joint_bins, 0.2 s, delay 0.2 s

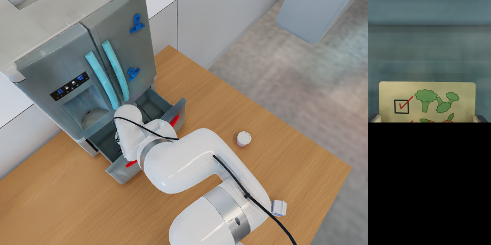R joints -22 19 8 59 0 30 -15, 529 -126 79, 19 0 -98, 0 -100 0, 80. Camera 158 -2 952, 29 -33 -90, -74 -68 1

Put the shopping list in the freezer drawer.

131 133 126 133 125 135 132 198
